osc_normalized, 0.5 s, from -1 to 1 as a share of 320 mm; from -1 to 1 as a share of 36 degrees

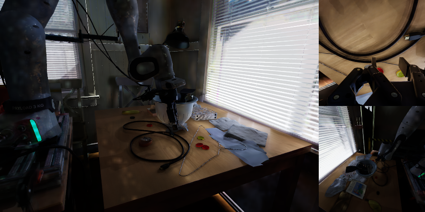R 512 -87 88, 18 -16 -97, 57 82 -3, 49. Camera 154 -671 373, 41 87 -28, 90 -43 1

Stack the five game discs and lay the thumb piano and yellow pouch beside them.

[0.157, -0.116, -0.106, 0.009, -0.042, -0.335, -0.10]
